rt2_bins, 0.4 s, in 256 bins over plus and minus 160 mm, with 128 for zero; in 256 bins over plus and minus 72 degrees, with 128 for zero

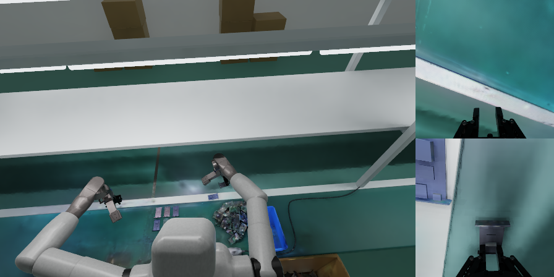R 575 -205 13, 5 -21 -98, 97 25 -1, 15. L 434 454 114, 15 9 -98, -49 87 0, 24. Camera -121 -63 1201, 68 -3 -73, -7 -100 -3

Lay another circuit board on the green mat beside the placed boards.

0 128 127 146 128 128 128 255 128 128 128 128 128 128 168
